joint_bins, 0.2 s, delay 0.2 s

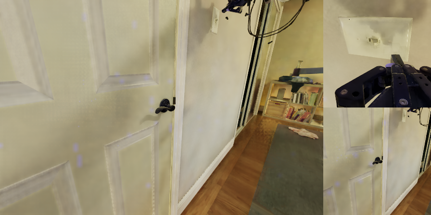R joints -54 40 40 -60 -11 163 76, 805 -442 600, 91 -26 -32, 31 -9 95, 0. Camera 470 448 314, 64 -70 -31, -74 -67 0

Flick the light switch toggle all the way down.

130 129 126 129 127 129 130 1
